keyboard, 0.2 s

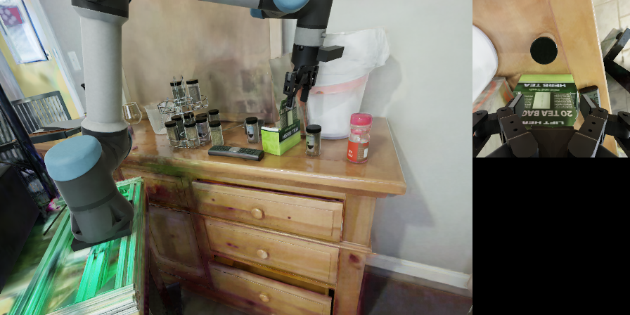R 160 187 706, -15 98 14, -69 0 -72, 70. Camera 355, -5 44 89, 99 12 0

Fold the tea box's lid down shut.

> a7 f2 w7 k1 l1 x34
